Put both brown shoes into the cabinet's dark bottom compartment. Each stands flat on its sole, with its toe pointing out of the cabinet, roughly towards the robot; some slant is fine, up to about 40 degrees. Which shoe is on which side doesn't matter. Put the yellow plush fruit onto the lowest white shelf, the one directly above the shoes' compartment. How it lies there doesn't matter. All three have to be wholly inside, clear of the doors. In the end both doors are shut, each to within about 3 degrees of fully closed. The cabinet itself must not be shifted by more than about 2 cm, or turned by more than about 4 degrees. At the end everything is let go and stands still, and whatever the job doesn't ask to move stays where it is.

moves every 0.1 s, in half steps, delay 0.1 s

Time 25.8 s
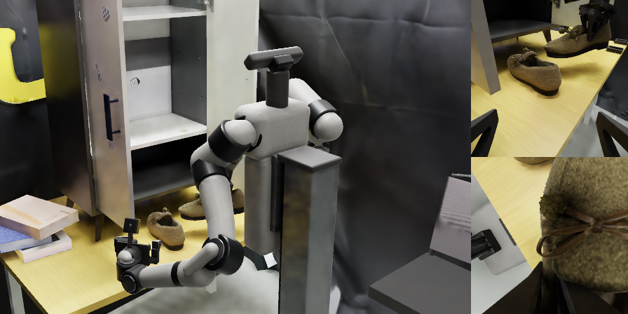C520 R484712700476595481481515597012e572646686 L433707628526509596597500474089e492668539

R500456497505466504490
R496458505505466504490 Le512510514
R498462509508468503490e503442525 Le513510516
R496466512509468505490 L499496504
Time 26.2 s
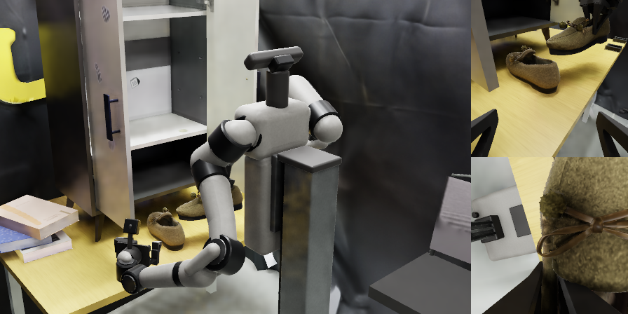C520 R483707691481594470455519587012e573638690 L433708627526509596597499474089e493669540

R498470522510468503490 L500496503
R500474523512468502490
R499476527515468504490 L515490522496508502500
R498476529516468505490 L532482546492514504500
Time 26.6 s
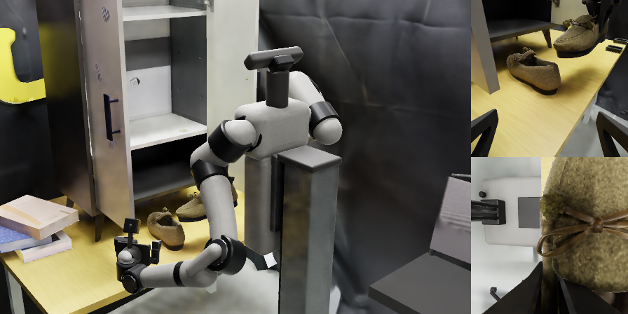C520 R483704687488593465434519573012e572632692 L434707629528511595596499472089e494669541

R498478532515474504490 L541474558491516505500e501504506
R498480532513478503490 L539478557489514504500e499504507
R495482532515480504490 L538476556492514504500
R495484532512488504490 L521486535495508503500
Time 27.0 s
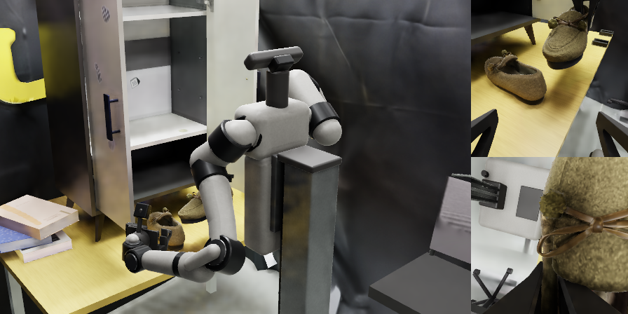C520 R484703687494594466421516559012e572629693 L443702640539518590592499461089e492670541

R496482530512488504490 L519486533495508503500
R496484530512486504490 L526488538490508503500
R495482529512486504490 L529480544493510505500
R495484529510490503490 L518484535495508503500
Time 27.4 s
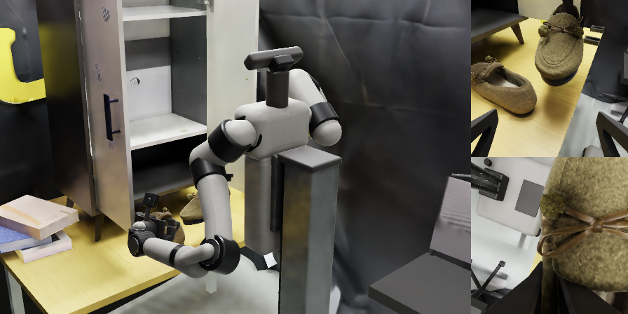C520 R484702686496594466415515550012e572628694 L448699648544524586589500454089e489669541

R493484528510492503490 L513492523496506502500
R493484531512494504490 L511492519498504503500
R493484531512496504490 L509494517496504502500
R492484529510496503490 L510494516
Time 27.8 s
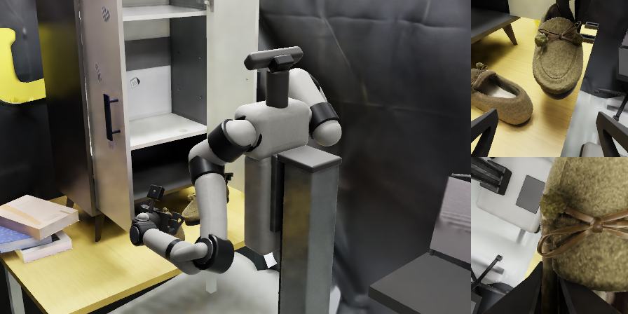C520 R484702686498594467412514546012e571627694 L451698651548526584587499451089e486669542

R492484529510496503490 L506494515499502502500
R492486529509498505490 L507496513499502502500
R490484525509496505490 L506494512498502503500
R492486527509496505490 L506494512
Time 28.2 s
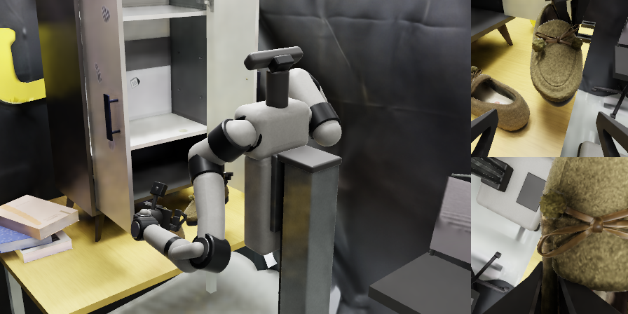C520 R485702686499594467411514543012e571626694 L452697654549528582586499449089e484669543

R490486528511498506490 L504496511499500502500
R490484528511502506490 L501500506e487494497
R490486528509502505490 Le488494496
R492486529510502503490
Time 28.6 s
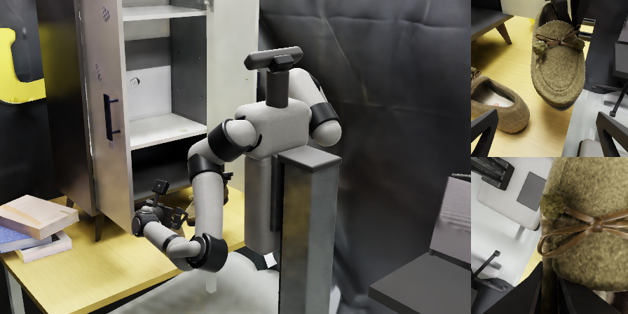C520 R485702686500594467410514541012e571626694 L453697655550530581585499448089e483669542

R490486528509502505490
R494488521508502503490
R494494513
R497496510
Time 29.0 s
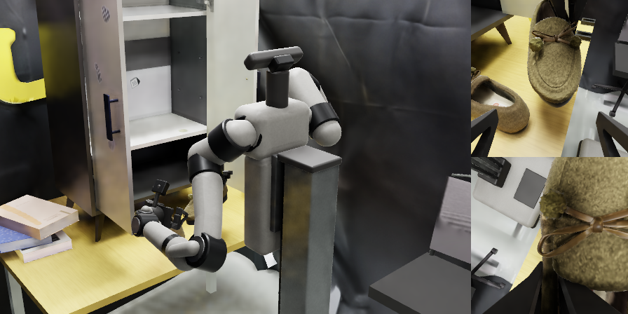C520 R484701688499595470410512541012e571626694 L453697655550530582586499448089e482669542

R498496509
R498496506
R499498504
hold
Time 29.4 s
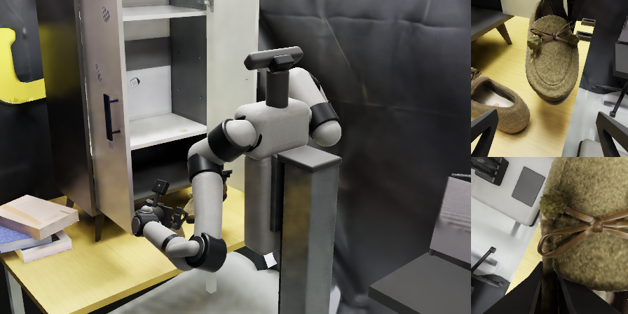C520 R484700689498596471410511541012e571625694 L453697655549530582586499448089e483669542

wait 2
L518508517500496500500
L535516533500490500500
L546522545500490500500
L538522543498490499500
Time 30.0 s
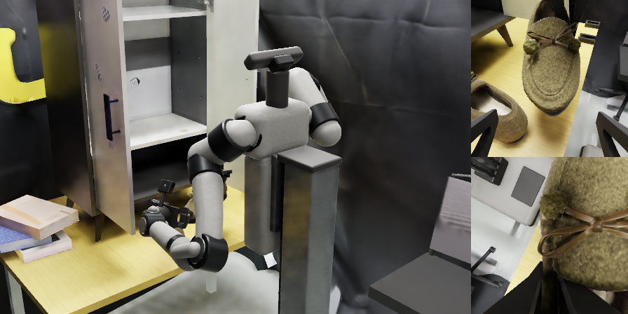C520 R484700689498596471410511541012e571625694 L459699662546529584588500453089e484670544

L525518530498492499500
L512510527e485500509
L510512529e477498510
L511514524
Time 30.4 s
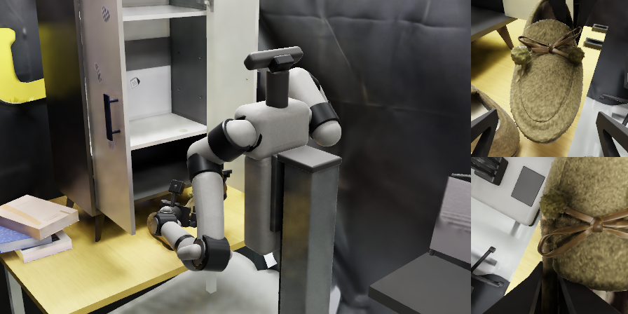C520 R484700689498596471410511541012e571625694 L465701668543528586590498456089e484671546

L505510517
L504508514
L503510512
L503510512
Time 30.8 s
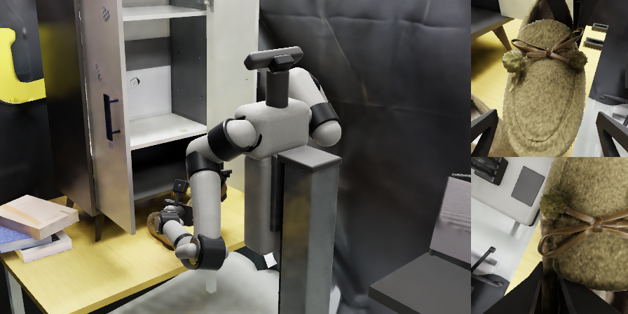C520 R484700689498596471410511541012e571625694 L466703672543528586589499455089e482672549

L501508511
L501508511e486498504
L503510512e485498506
L502508507
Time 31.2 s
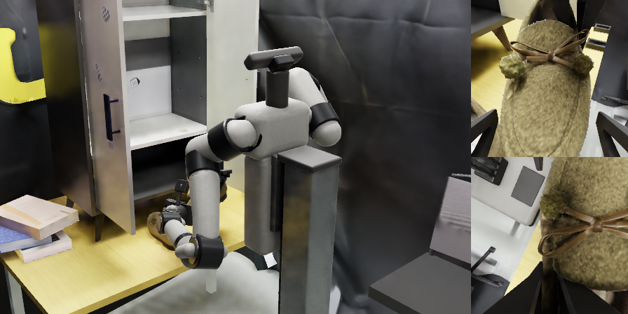C520 R484700689498596471410511541012e571625694 L467704675543528586590499456089e481672550

L499504502499498502460
L498504499499498502460
L502506497497500500460
L500506497497500500460
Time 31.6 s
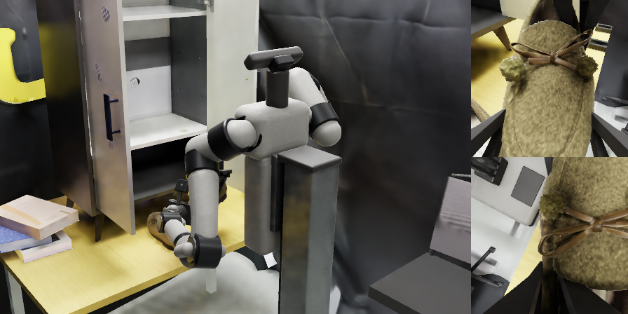C520 R484700689498596471410511541012e571625694 L467704675542528586590499457073e481672551

L500506497497500500460
L500506497499500502460
L501504498
hold
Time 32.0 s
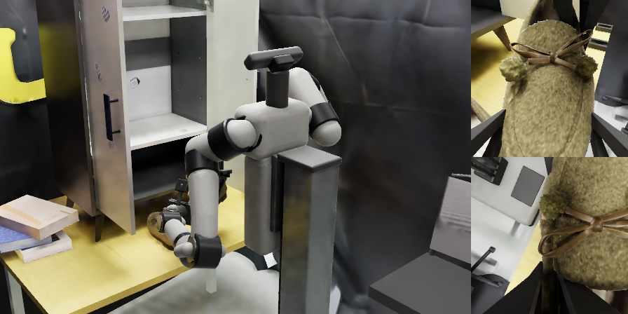C520 R484700689498596471410511541012e571625694 L467704675542529586590499457073e481672551

hold
hold
L498500499500500500518
L500500500500500500518
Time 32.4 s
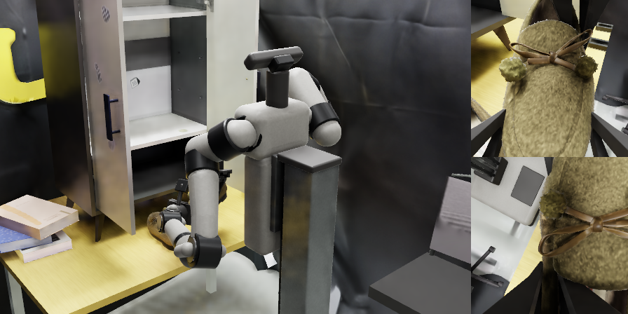C520 R484700689498596471410511542012e571625694 L467704675542529586590500456073e481672551

L500500500500500500516
hold
hold
hold
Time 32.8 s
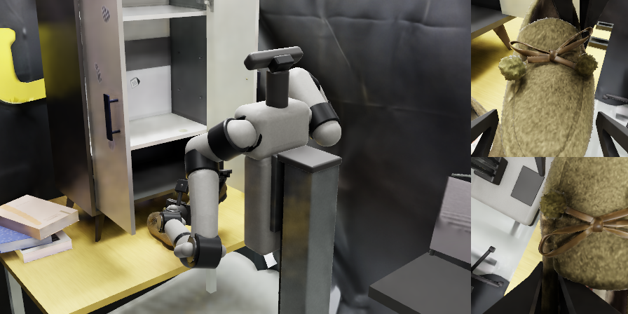C520 R484700689498596471410511542012e571625694 L467704675542529586590500456089e481672551

hold
L500504503
L502508507
L505512509
L504502508
L503498505502502501460
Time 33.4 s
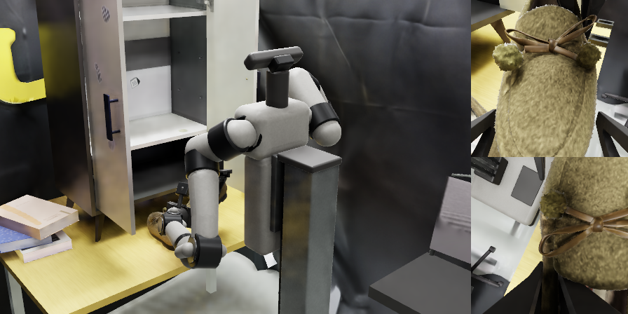C520 R484700689498596471410511542012e571625694 L468707675542530586590498457089e481673551

L502496504502502501460
L503496502500500500460
L503496502500500500460
L504496501502502501460
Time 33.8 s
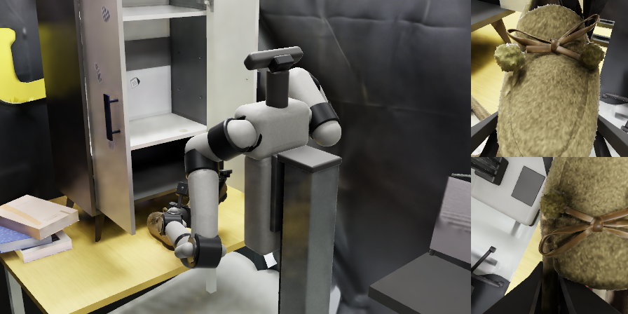C520 R484700689498596471410511542012e571625694 L467707676542530586590499457076e481673552

L504498501
hold
L502496501
L502496501
hold
R500500500500500500529
R500500500500500500529
R500500500500500500523
R498498499500500500505 L502494501
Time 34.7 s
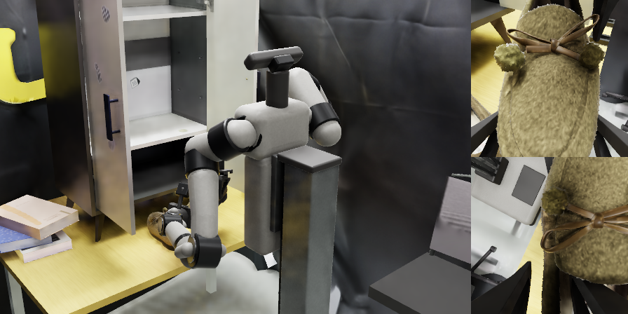C520 R484700690499596471410511542038e571625694 L468708676542531586590499457076e481673552

L502496501
L500496500
L500496500
R501472506
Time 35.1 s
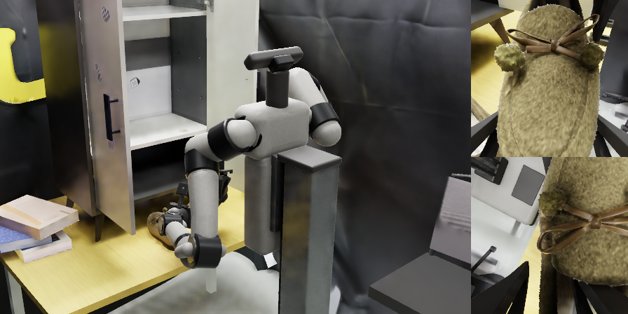C520 R484700690499596471410511542039e572624695 L468707676542530586590499456076e481673552

R500444513
R506424518498502506540
R518424517497506508540
R526458513498506503537
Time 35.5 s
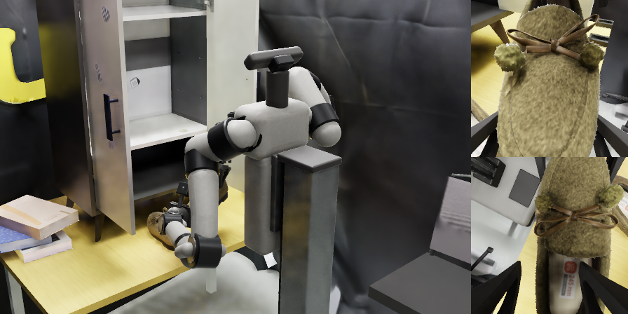C520 R484687692494595470410508543072e575619695 L468707676542530586590500456076e481673552

R532482498494514511518 L486498504501490498490
R541490481488522521507e571462482 L477494510503480500490
R557500479488526521500e581450473 L462488518506466499490
R562504480489524520500 L457488519506462499490
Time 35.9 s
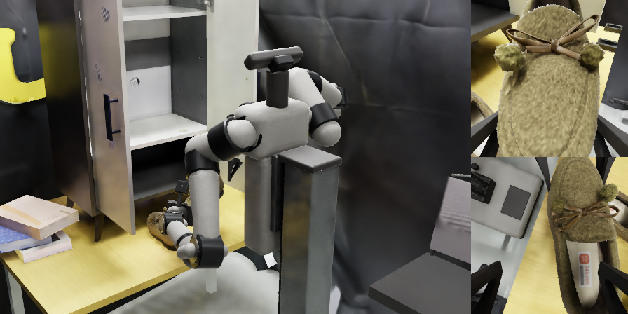C520 R489682691476592468417497555089e586611692 L464705678532527591594501467076e484674553

R556502475485522522500 L454488519507460498490e528510513
R556504481485524522500 L452484521507460498490e526510516
R556508494487524523500 L448482520507462498490
R556512494485524522500 L438476520506462499490
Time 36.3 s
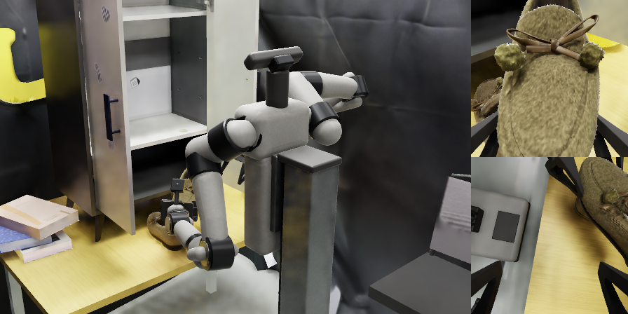C520 R497681688453582466428487568089e597602686 L454702682506523597600501493076e490676556

R554522497483522517500 L431476516506464499490
R547524505485520516500 L431474516506466499490
R538522510490516512500 L440480511503474500490
R538524510490514512500 L436480516502476501490
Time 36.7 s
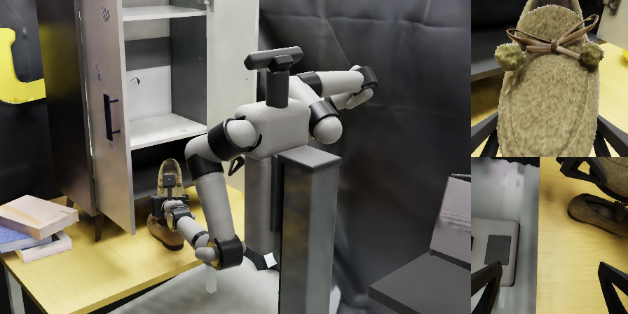C520 R505684688438571466439484578089e602596682 L443698685486520597599499515076e493679562

R535522510487514516500 L427480518502474501490
R541528513487516513500 L423478520504472501490
R540528511487518513500 L425482530503474503490
R538528513487518516500 L430494539500476500490e472502560
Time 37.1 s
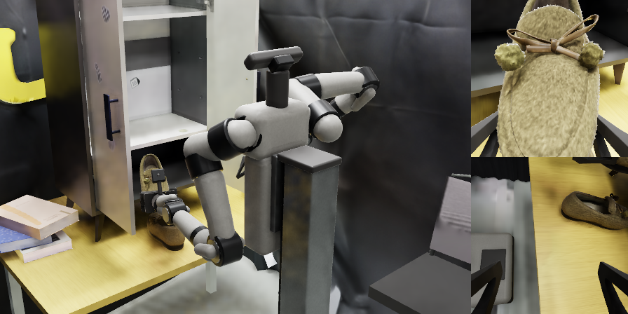C520 R510688691427560468450483585089e603597681 L430695689469518594595499531076e492680571

R537528512487516516500 L437494540500480500490e471500559
R535528510486516514500 L447500547500484500490
R531526509485516519500 L451504555500484500490
R525524507487514516500 L457502550500486500490
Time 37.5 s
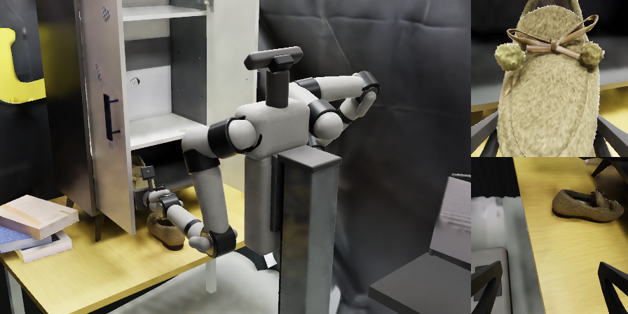C520 R517692695417548473461484591089e603602682 L418699698458521589590499543076e488680583

R522528508487514516500 L459500552500488500490
R520524513487516520500 L455502556500486503490
R520526511488514518500 L458500549500486503490
R518526509488514518500 L455500546499488502490
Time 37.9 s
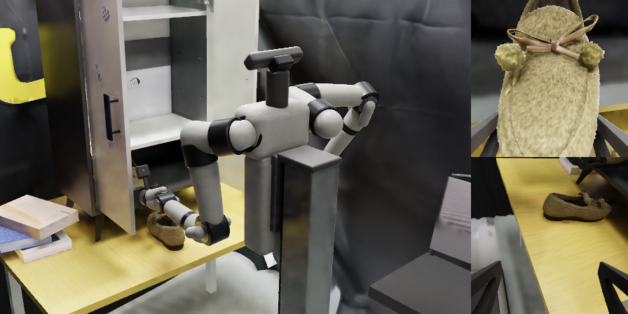C520 R521697697409536479473488595089e603612682 L412702708452522585587498549076e483677596

R517526514487514523500 L449500554499488502490
R515526507489510517500 L459494544502490501490
R516528505486512517500 L465494547500492500490
R517526511487514523500 L461504546497492500490
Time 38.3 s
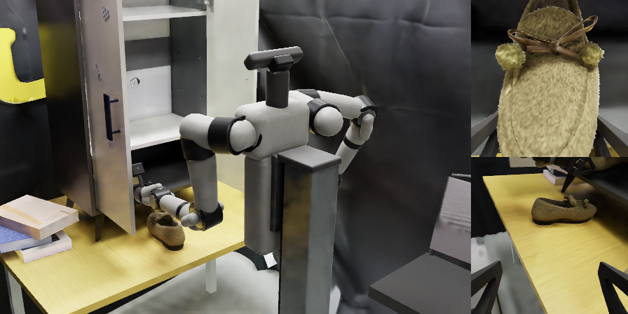C520 R524701701403521486484492598089e603623680 L405704717447523582584499554076e478672608

R515526507490510515500 L467498535497494500490
R509520495491506511500 L476502527
R509510502494506511500 L476502527
R511510506495506509500e491524495 L476504527
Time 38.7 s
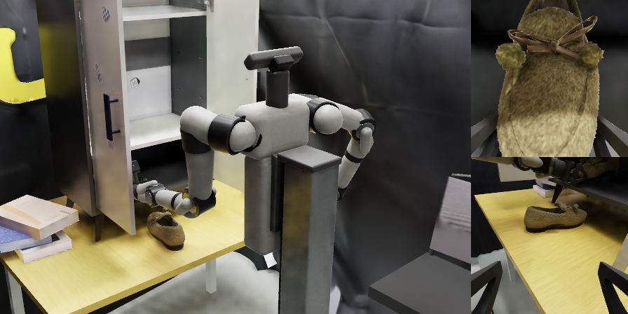C520 R526705704401511492492496600089e602631678 L399704724445522581583499556076e473665618

R508508496495502506500e493516497 L485502519497498498490
R502504494 L489506514
R499494502 L492506514
L490506512
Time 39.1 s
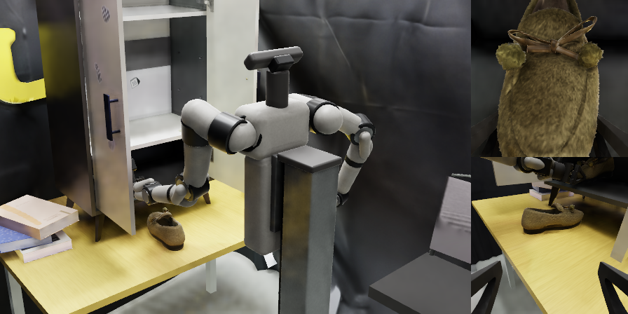C520 R527707703401508494494499600089e601634678 L396704727445523580582499557076e468657625

L491508511
L496506515496502499490
L493506515
R503502502 L495514509
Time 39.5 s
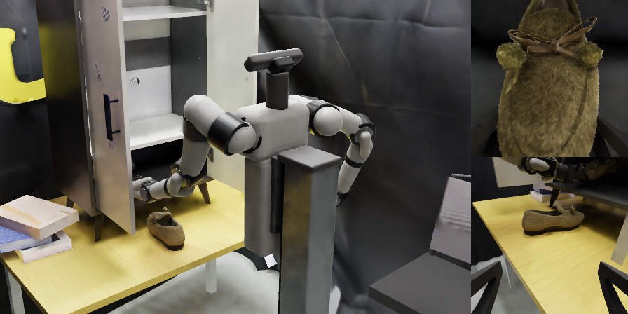C520 R527706703401508493493499600089e601634678 L394704729445523580582500557076e465652629

L499512504
L503512500
R500496500 L501508498
R500494500 L498510496e502496504
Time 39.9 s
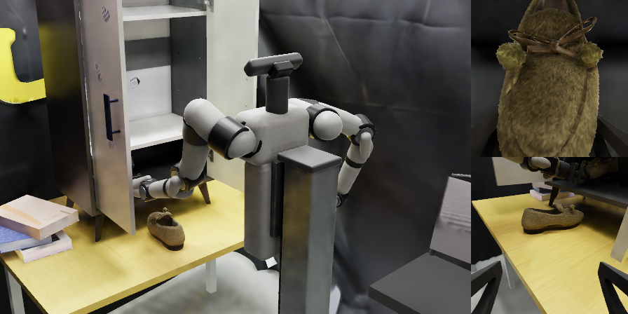C520 R527707703401508493493499600089e602635678 L394703731445523580583500556076e465654630

L498510496
L502510497
L502508497
hold
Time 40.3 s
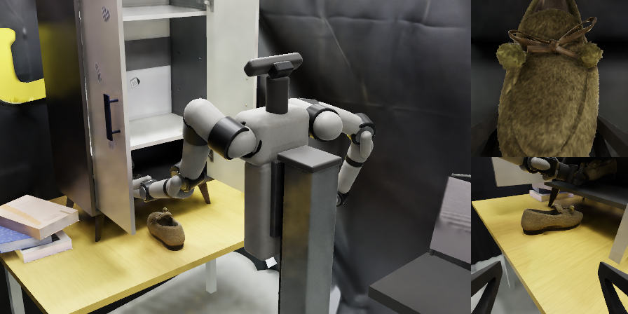C520 R527706703401508493493499600089e602634679 L394704731445524580583500556076e465654630

Le498492506
L498502499498498499515
L501506498498500499515
L500502500500500500513
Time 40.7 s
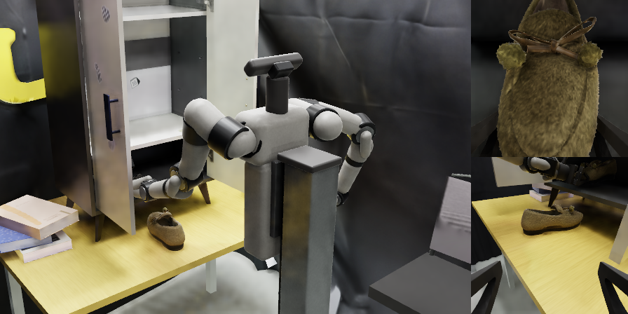C520 R527706703401508493493499600089e602634679 L394704731445525580582500557087e465654629

hold
Le507506501
Le507508501
hold
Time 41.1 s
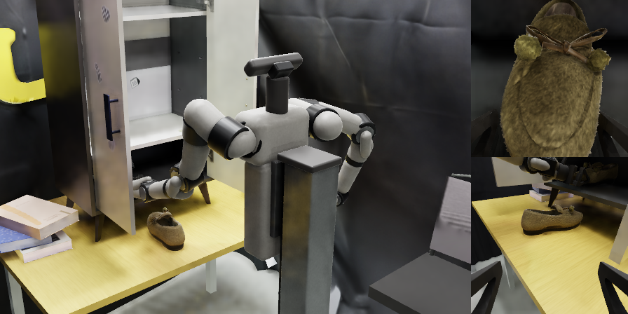C520 R527706703401508493493499600089e602634679 L393704730445524580582500557089e466656628

L514504486
L522504469
L524520448
L519538438494494498500
